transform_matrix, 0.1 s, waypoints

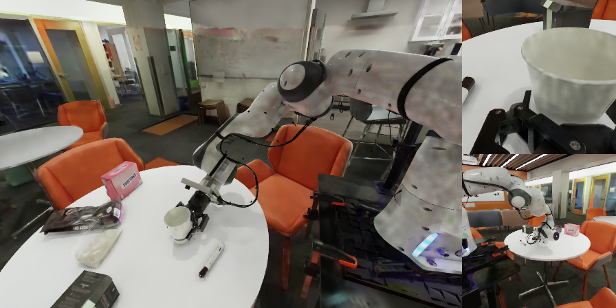R 650 118 30, 18 92 -34, 98 -19 0, 88. Camera 294 451 587, 33 -81 -48, -93 -36 -4
matrix: 0.065 0.981 0.181 0.650 0.333 -0.192 0.923 0.118 0.941 0.000 -0.339 0.030; gripper: 0.088

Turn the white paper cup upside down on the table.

matrix: 0.065 0.981 0.181 0.648 0.336 -0.192 0.922 0.117 0.940 0.001 -0.342 0.032
